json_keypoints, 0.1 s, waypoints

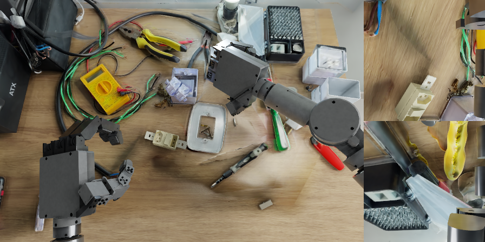R 646 -211 33, 54 -49 -68, -79 -57 -22, 28, tips -60 -72 132, -65 -106 130, -41 -124 129, -5 -90 65. L 402 67 116, 28 -63 -73, 87 49 -9, 36, tips -58 86 125, -61 127 121, -39 153 127, -11 105 32. Camera 294 -68 619, 33 2 -94, 1 -100 -2
{"right": {"points": [580.6, -151.5, 114.4, 664.9, -196.7, 38.0, 626.5, -224.4, 27.4], "thumb": [-59.5, -71.5, 132.4], "index": [-64.8, -106.2, 129.5], "middle": [-41.1, -124.0, 129.0], "ring": [-5.4, -90.1, 64.7]}, "left": {"points": [369.0, 142.8, 203.3, 426.4, 80.8, 113.6, 377.6, 53.5, 118.8], "thumb": [-57.7, 85.9, 125.4], "index": [-61.1, 127.1, 120.8], "middle": [-38.5, 152.6, 126.9], "ring": [-11.3, 104.9, 31.9]}}

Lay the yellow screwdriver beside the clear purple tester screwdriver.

{"right": {"points": [587.3, -154.2, 103.3, 672.6, -198.9, 27.5, 633.4, -227.5, 16.6], "thumb": [-59.5, -72.6, 131.4], "index": [-64.5, -105.4, 128.9], "middle": [-40.7, -123.2, 128.5], "ring": [-5.5, -89.8, 63.9]}, "left": {"points": [369.2, 142.8, 203.2, 426.4, 80.8, 113.4, 377.3, 53.5, 118.7], "thumb": [-57.5, 86.5, 124.8], "index": [-60.5, 125.5, 120.0], "middle": [-37.8, 151.0, 126.5], "ring": [-11.1, 104.9, 32.3]}}
